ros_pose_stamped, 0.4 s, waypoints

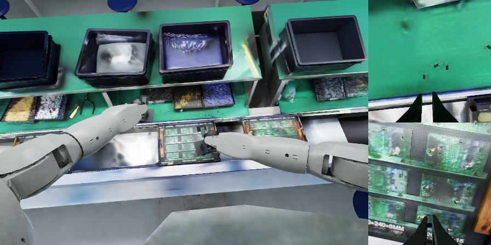R 383 -58 36, 8 10 -99, 14 -99 -9, 6. L 582 224 37, 20 -1 -98, -15 -99 -2, 12. Base. Head -6 68. Camera 166 53 944, 38 -3 -92, -9 -100 0
right_pose: {position: {x: 0.3830, y: -0.0578, z: 0.0361}, orientation: {x: -0.995, y: -0.071, z: -0.044, w: 0.047}}
right_gripper: {position: 0.0060}
left_pose: {position: {x: 0.5823, y: 0.2238, z: 0.0371}, orientation: {x: -0.992, y: 0.078, z: -0.102, w: 0.005}}
left_gripper: {position: 0.0119}
base: {forward: 0.0000, left: 0.0000, turn_left: 0.000}
head: {pan: -0.099, tilt: 1.185}

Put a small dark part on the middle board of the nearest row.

right_pose: {position: {x: 0.3831, y: -0.0577, z: 0.0358}, orientation: {x: -0.995, y: -0.070, z: -0.046, w: 0.046}}
right_gripper: {position: 0.0000}
left_pose: {position: {x: 0.5859, y: 0.2229, z: 0.0352}, orientation: {x: -0.992, y: 0.078, z: -0.102, w: 0.005}}
left_gripper: {position: 0.0134}
base: {forward: -0.0003, left: 0.0001, turn_left: 0.000}
